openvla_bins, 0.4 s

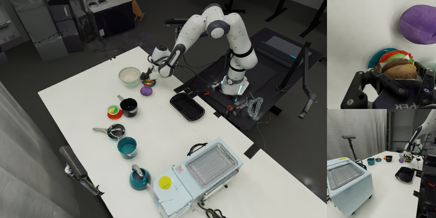R -117 -201 1677, -31 56 76, -89 12 -45, 86. Camera 1219, 0 -62 -79

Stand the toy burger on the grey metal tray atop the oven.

128 128 128 128 128 128 104
